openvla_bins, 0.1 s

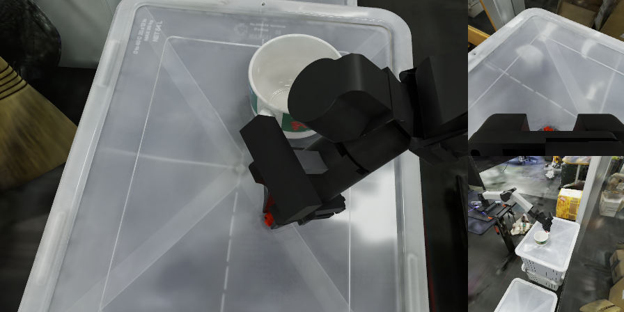R 51 72 541, -65 55 52, -41 -84 37, 18. Camera 529, 0 -45 -89

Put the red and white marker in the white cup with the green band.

129 130 127 129 132 137 0
